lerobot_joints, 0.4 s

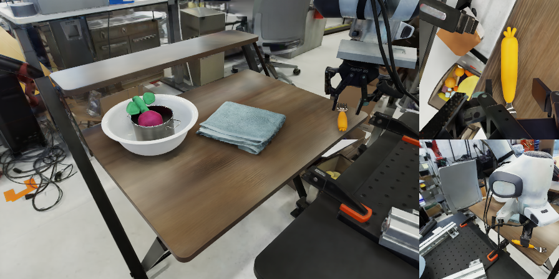R joints 25 36 -37 -134 59 153 1, 442 -158 39, 0 4 -100, 89 45 1, 50. Camera 212 476 374, 62 -51 -59, -64 -77 -1
{"j1.pos": 24.9, "j2.pos": 36.4, "j3.pos": -37.3, "j4.pos": -134.4, "j5.pos": 59.2, "j6.pos": 153.3, "j7.pos": 0.8, "grip.pos": 58}

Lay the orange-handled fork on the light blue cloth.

{"j1.pos": 22.5, "j2.pos": 40.7, "j3.pos": -34.0, "j4.pos": -131.9, "j5.pos": 62.5, "j6.pos": 156.1, "j7.pos": -1.7, "grip.pos": 59}
